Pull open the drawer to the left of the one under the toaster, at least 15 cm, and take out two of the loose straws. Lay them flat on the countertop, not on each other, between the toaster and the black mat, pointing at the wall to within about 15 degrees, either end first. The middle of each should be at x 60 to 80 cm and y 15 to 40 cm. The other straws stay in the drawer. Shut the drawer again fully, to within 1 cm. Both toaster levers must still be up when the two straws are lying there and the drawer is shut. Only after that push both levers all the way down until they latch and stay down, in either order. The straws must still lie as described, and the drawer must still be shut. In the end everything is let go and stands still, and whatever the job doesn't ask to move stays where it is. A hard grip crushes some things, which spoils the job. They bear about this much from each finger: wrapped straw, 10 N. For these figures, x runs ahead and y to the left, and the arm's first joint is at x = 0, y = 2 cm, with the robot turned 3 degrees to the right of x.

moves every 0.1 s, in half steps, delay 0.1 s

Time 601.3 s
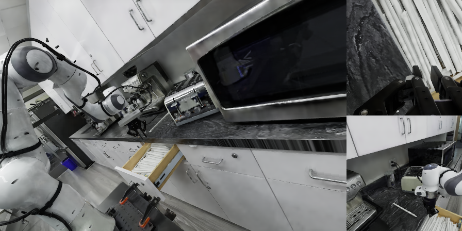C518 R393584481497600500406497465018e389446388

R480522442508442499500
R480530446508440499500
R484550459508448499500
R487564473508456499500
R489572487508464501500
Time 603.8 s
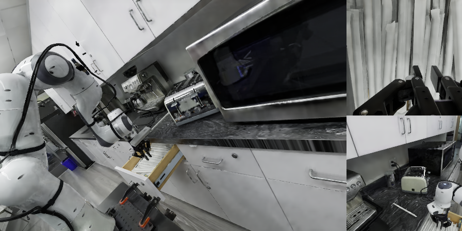C518 R386610467497600503434500425018e396455396

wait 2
R500496498
R500496496
R500496496
R500496496
R500496496
R500496496
R500496496
R500496496
R500496496
R500496496
R500496496
R500496498
R502496498
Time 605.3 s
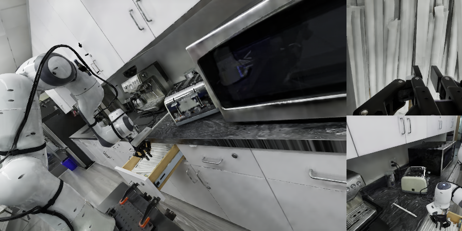C518 R386611468496600503434500425018e396456397

hold
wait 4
R500508502
R502516504498498500500
R502524504
R503530506
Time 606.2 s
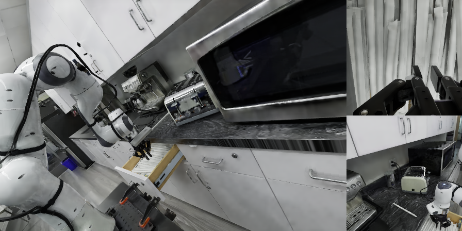C518 R387611467497600503434500425018e396455397

R501534506
R499536510
R499536514
R499538514
R499538514
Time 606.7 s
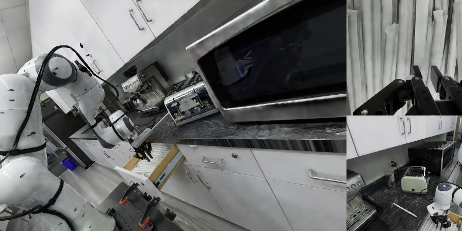C518 R387613466497600502434500425018e396457399

R499538514
R499538514
R499538514
R499532514
R499526514
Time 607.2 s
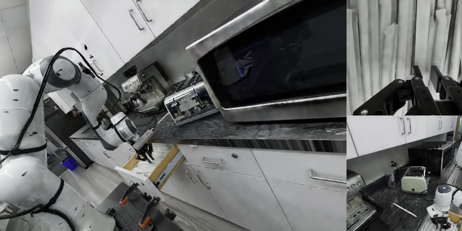C518 R386617466497600502434500425018e396459401

R501522514
R501520512
R503520512
R501520512
R501518510
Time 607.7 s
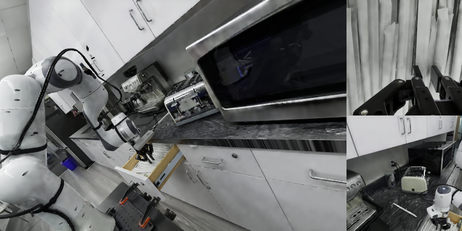C518 R387618467497600502434500425018e397460402

R499514508
R498508504
R498506500
R498508498
R498508498
R498506498500500500491
R498506498500500500491
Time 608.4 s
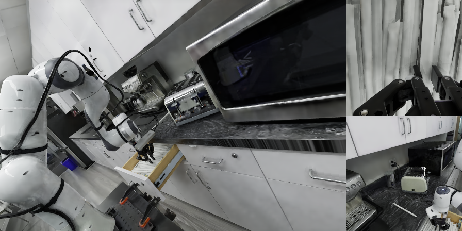C518 R387619468497600503434500425016e397461403

R498508498500500500494
R500508496
R500506496
R500506496
R500506496
R500506496
R500506496
R500506496
R500490496
R500474496
R501428494
R503382492
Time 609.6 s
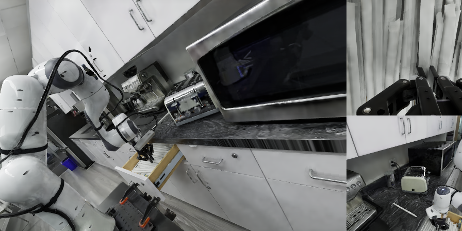C518 R386618469497600503434501425009e396460402

R510342483
R517320468494496497500
R517362454493494495500
R513412446491494493500
R506460443491494495500
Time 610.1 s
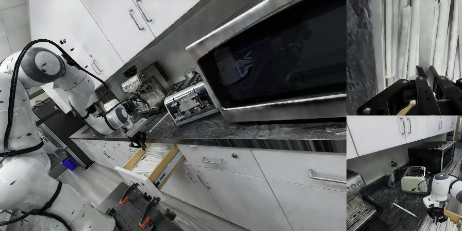C518 R387596474495600507432502426009e394449390

R501486450490494499500
R500492458492494499500
R503490466492496499500
R503488474494496499500
R504488481
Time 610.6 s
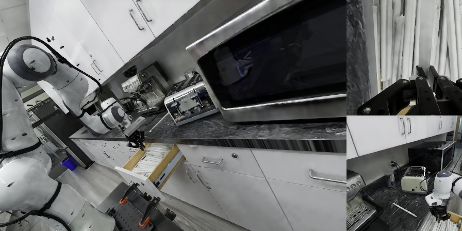C518 R387594469496600504433500426009e391446386

R503490490
R502494496
hold
hold
R498504504
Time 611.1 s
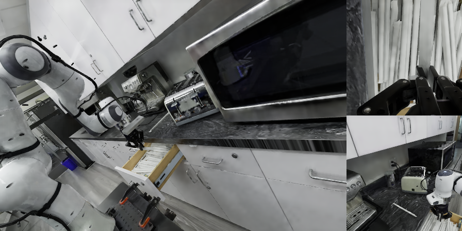C518 R387592467497600502434500425009e389444385

R498504504
R498504504
R498504504
R498504504
R498504504
R498504504
R498504504
R498504504
R500504504
R501502506
R501500506
R502500504
hold
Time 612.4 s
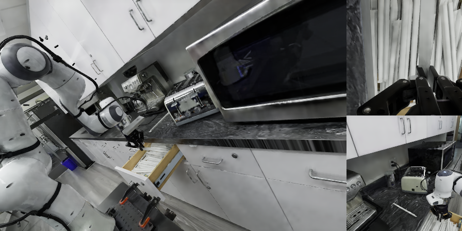C518 R387592467497600502434499425009e389444385

hold
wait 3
R507478511500516500500
R516458520500532500500
R525444532498548498500
R532436533498556496500
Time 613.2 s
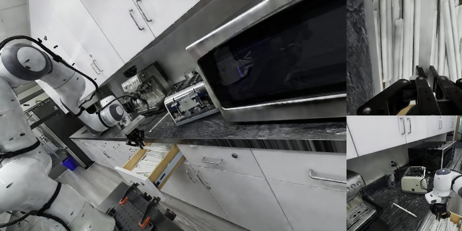C518 R389590470495600503428499430009e389444385

R536440537496558496500
R536448537496560496500
R538460540496560496500
R541472544496560496500
R543478546496560498500
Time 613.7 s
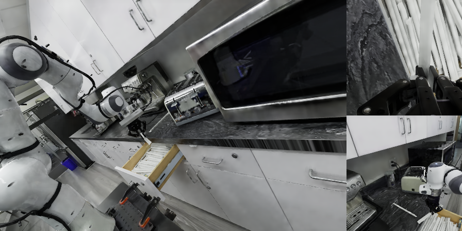C518 R396582478498600504409499459009e387443385

R541484550494562501500
R540490554494562503500
R540492556496562502500
R540494558496562502500
R540494560496562502500
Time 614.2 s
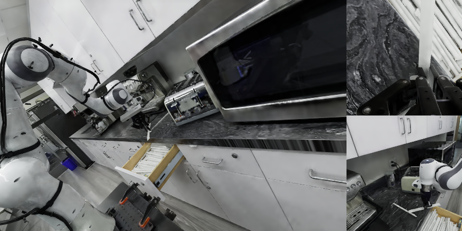C518 R405579487500600503400500494009e388446389

R543496562496560502500
R543496566496560502500
R545500570496562502500
R548502572496562504500
R550506577496562504500
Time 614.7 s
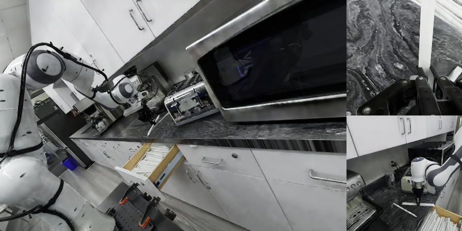C518 R415577498501600503404500530009e391452396

R550508579496560504500
R534508561496544502500
R530510557496540502500
R527512551496538502500
R527510549496538502500
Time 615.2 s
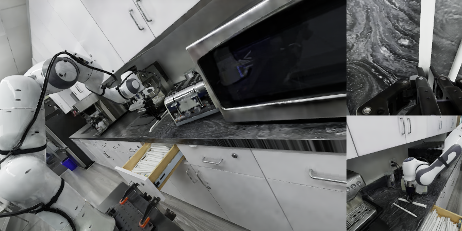C518 R423579509501600502417500556009e394460404

R522508542496530502500
R515514529496522502500
R506518519498514502500
R501520510498510502500
R501520506498510502500
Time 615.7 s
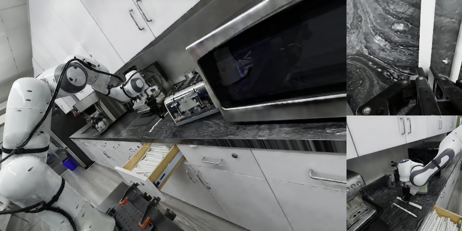C518 R427582514501600501425500566009e395466409

R501518506498508500500
R501510506498508500500
R499510506500506500500
R499512506500506500500
R501508506500506500500
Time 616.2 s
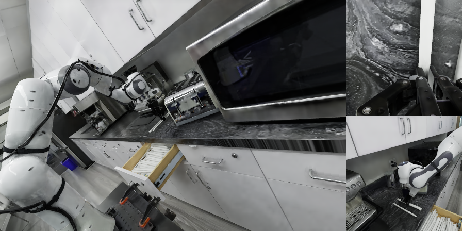C518 R427585514500600500426500567009e396469410

R501504506500506500500
R501500506502506500500
R501498506502506500500
R501496506502506500500
R501496506502506500500
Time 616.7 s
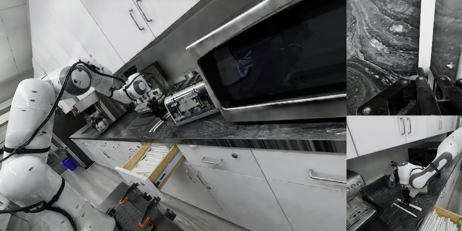C518 R427586514500600500426500567009e396469411

R501498506
R498498504
hold
hold
hold
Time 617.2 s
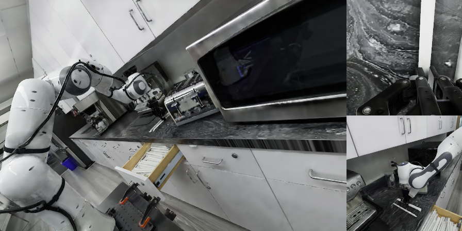C518 R427586515500600500427500569009e396470411

hold
hold
R500500500500500500509
R500500500500500500509
R500500500500500500506
hold
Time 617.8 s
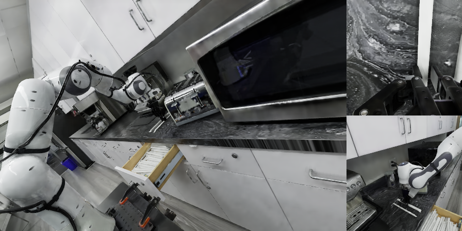C518 R427586515500600500428499569018e395469411

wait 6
R484470484500500496500
R466438467499500492500
R446442445499500488500
R430452425498502484500
R424472407498502482500
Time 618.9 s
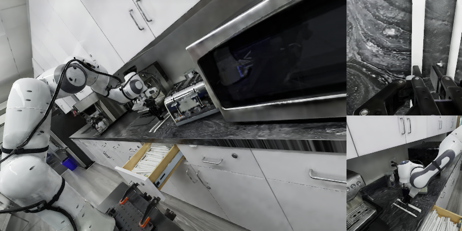C518 R423582514502600501428500569017e393465409

R443486413498500484500
R446492409498500482500
R448494409498500482500
R442494405498500480500
R449492419498500482500
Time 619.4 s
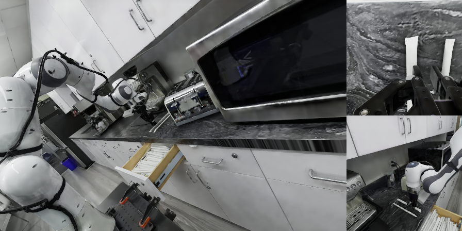C518 R411581504509600501430505571017e385454403

R445490419498498482483
R443490417500498482483
R439492412500500480486
R450492425500500484500
R448494423500498484500
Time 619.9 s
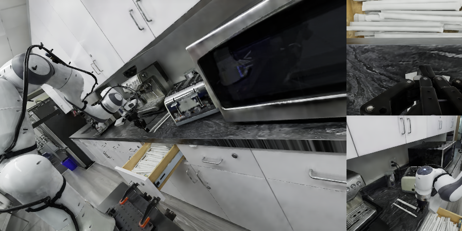C518 R399581493517599500431512572000e377447398

R446496423500498484500
R439500418500498482500
R451498431500498484500
R447498431500498484500
R446498429500498484500
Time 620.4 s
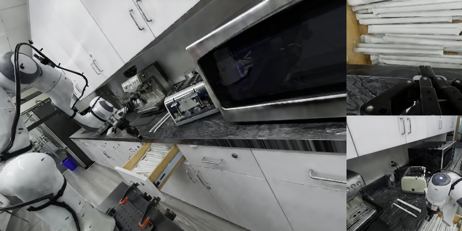C518 R388583482524597500433517572000e370443393

R440502424500498484500
R453500434501498486500
R451500435503498486500
R449500433502498484500
R442502428502498484500
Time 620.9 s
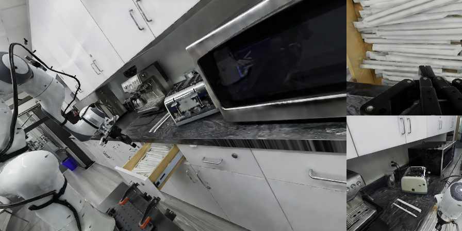C518 R377585473531595499435522573000e364440390

R453500436501498486500
R451498435500498484500
R451498433500498482500
R444498425500498480500
R457496436498498482500
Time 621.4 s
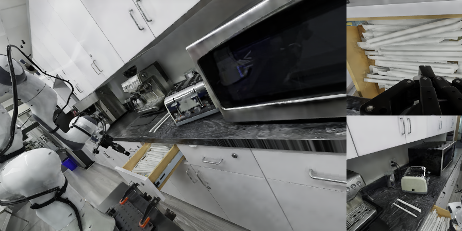C518 R364588463536593500437524574000e359439388

R457494436498498482500
R459496436500498480500
R451498431500498478500
R462496442500498480500
R464510445500496482500
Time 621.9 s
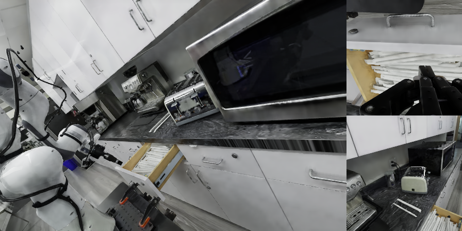C518 R352590453542591499440529574000e355438386

R467524449500496482500
R473530453500498482500
R484556465498498484500
R496576482499496488500
R507564493499496490500
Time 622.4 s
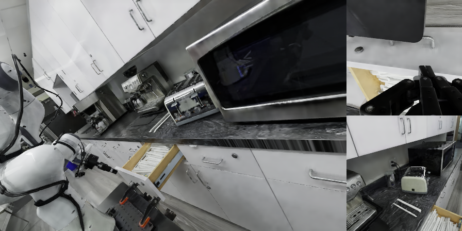C518 R345595445548588500442532575000e351440389

R517564508497498494500
R520560520
R521544528
R519532528
R519520530
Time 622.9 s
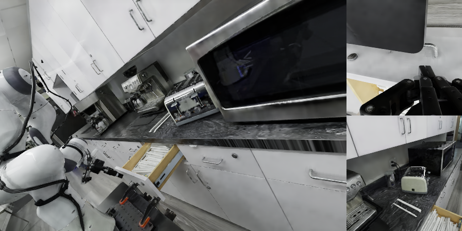C518 R348604445551586498444535575000e351446399

R522510534502494498500
R537506548504494498500
R555504565504494496500
R552504561504494496500
R564504574505492493500
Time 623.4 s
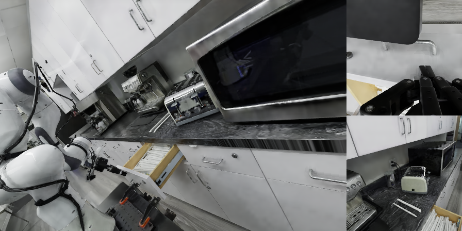C518 R352606450551586499445534576000e352448402

R571502581505492491500
R575502585507492491500
R580502590507492489500
R584502594509492489500
R582502592509492489500
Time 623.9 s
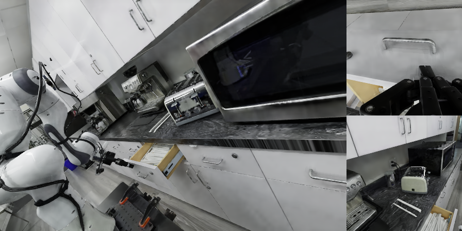C518 R362606461555584502446533578000e354450405

R582500592509492489500
R582500592509492489500
R580500590509494489500
R582500592509494487500
R577498589509494489500
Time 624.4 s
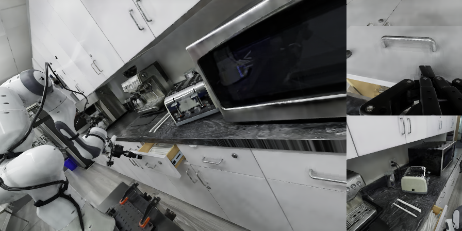C518 R375606474559580507448531579000e357454410

R573498583507494489500
R564498572507494489500
R553498563505494491500
R545498552503492492500
R537500544501492494500
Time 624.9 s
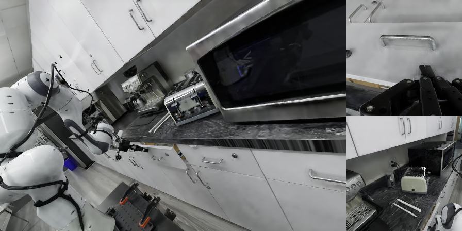C518 R385606485562577511449530581000e359458413

R532500539499492494500
R530500535500494496500
R527498531498492496500
R527498531498492496500
R527498531498492496500
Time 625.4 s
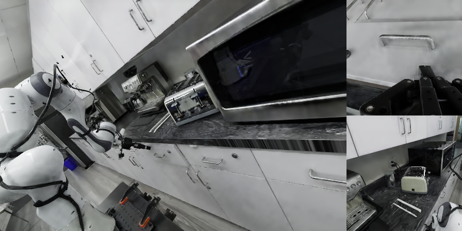C518 R388606488563577511450529582000e360460415

R527498531498492496500
R525498528498492496500
R521498524498490496500
R518498520496490496500
R516498518496490496500
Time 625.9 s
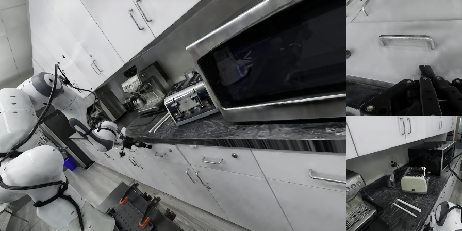C518 R390606490563576512450529582000e361461415

R514498517496490498500
R514498517498492498500
R514498517498494498500
R511498513
R507498509
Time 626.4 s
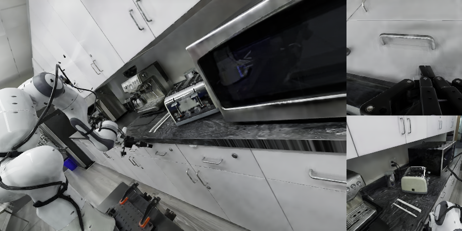C518 R391606491564576512448530580000e361461416

R507498509
R488496485
R472494459
R471494457
R463486429500500500500
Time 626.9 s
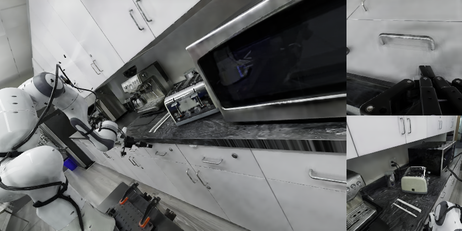C518 R390607491563576513447531579000e361461415

R458474408502500502500
R463470411
R496440404503492508500
R530414400503486514500
R563392391502480520500
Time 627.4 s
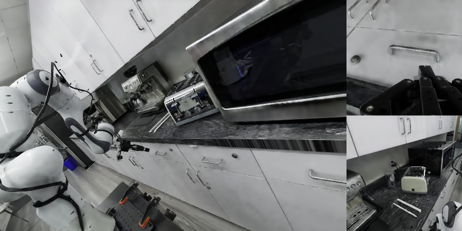C518 R387605482562577515443531576000e361456410

R554408404502486518500
R558404400498484520500
R556402402498480520500
R564396399498476522500
R581390403498476522500
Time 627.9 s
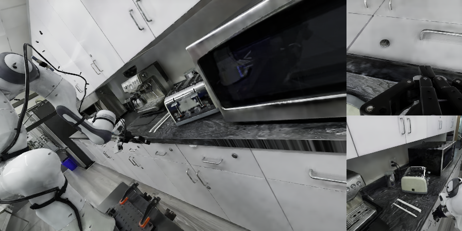C518 R401589471551583522431524569000e368442392

R587386409498476522500
R585394425498478520500
R551422445500484516500
R552428456501486514500
R559432464500484516500
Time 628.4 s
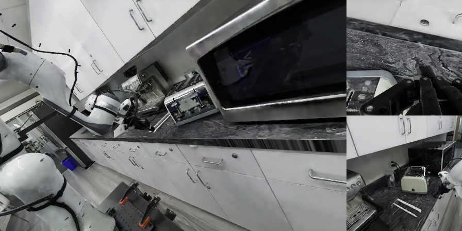C518 R422570461538588527420517558000e371434372

R581424468500484518500
R595420466500482518500
R577432468500484518500e486490445
R587424467500480520500e493492448
R595416470498478522500
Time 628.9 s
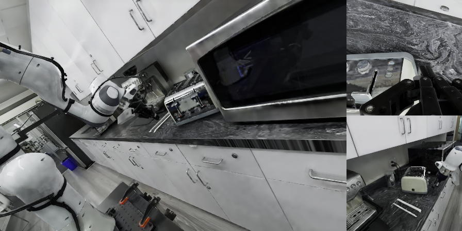C518 R439559459532590529416513553000e370433366

R604408473498476524500
R611402481499476526500
R609402489501474526500
R564436501500482520500
R519474512499488514500
